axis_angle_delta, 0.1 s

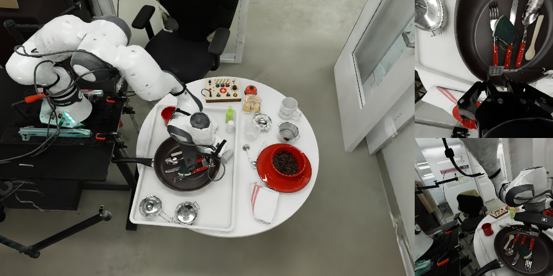R 602 -190 93, 11 2 -99, -31 95 -1, 39. Camera 593 -792 1284, 0 52 -85, 100 0 0

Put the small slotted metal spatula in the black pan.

position: -2.3 0.0 -3.5; rotation: -0.12 0.02 0.99 5.2; gripper: 2.6
